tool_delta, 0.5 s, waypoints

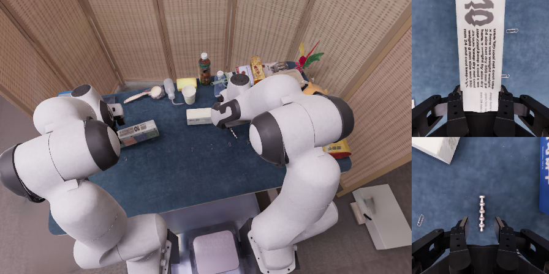R 112 1020 591, 1 100 0, 87 -1 48, 38. L -424 995 513, 6 100 -5, 32 -7 -94, 41. Camera 1101, -2 89 46, 100 2 0

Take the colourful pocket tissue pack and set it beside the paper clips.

R500500500500500500499 L466484524506495514460
